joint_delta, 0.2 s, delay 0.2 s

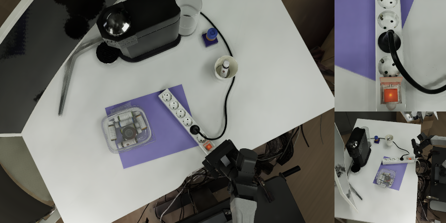R joints -37 84 50 -30 -28 -45, 274 -139 111, 59 15 -79, 26 -97 0, 74. Camera 442 -9 1303, 5 -3 -100, -42 -91 0

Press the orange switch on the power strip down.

R499501491498507495500
